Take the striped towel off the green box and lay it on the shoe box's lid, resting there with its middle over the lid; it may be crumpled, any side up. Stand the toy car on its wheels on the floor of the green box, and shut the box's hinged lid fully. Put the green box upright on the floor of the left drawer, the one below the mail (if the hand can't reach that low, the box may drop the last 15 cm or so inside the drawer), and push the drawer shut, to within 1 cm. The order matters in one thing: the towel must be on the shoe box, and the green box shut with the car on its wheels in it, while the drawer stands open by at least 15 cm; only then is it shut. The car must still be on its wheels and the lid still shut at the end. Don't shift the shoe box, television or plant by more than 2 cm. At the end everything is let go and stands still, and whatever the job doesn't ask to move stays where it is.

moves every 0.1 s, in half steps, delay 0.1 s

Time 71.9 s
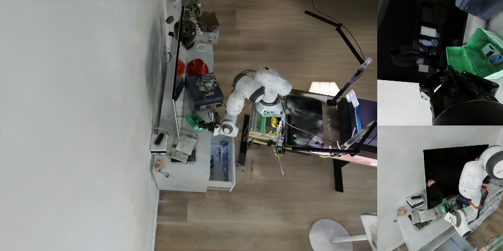C560 R512924501406511533516598512003e594799489

R538496522469514545497
R534500520468514547497
R534504520470514547497
R532506520472514547497
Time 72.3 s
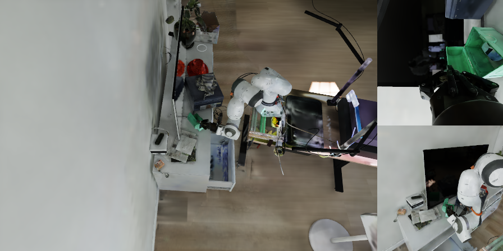C560 R517923504407496538493600495003e592807486

R532510518472514549497
R532512518472512549497
R532514516474512551497
R532516516474512551497
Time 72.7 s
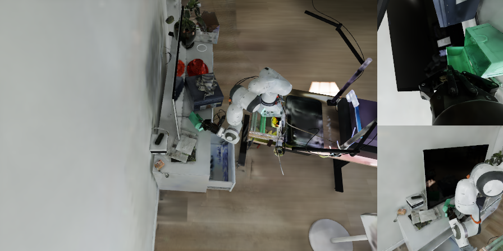C560 R521924506412482544473595483003e591817483

R525514511482510536497
R517510506491506523497
R512502503497504512519
R508500503499504506519
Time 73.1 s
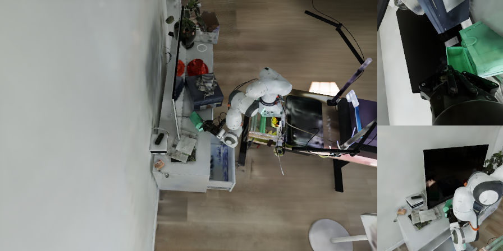C560 R524926508418471549454585475003e591828481

R507500505500504504518
R509498505500504502508
R508496503
R506496501
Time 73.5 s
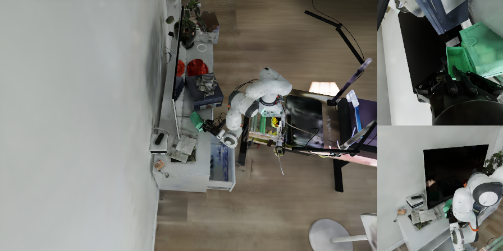C560 R524926508419469550452584475022e591829481

R502498500
hold
hold
hold
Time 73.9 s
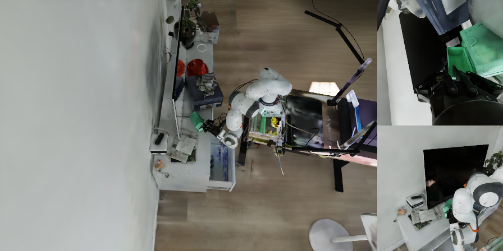C560 R525926508420469551452584475022e591829480

hold
R523510495490506499500
R546518487478510496500
R557512490464518494500
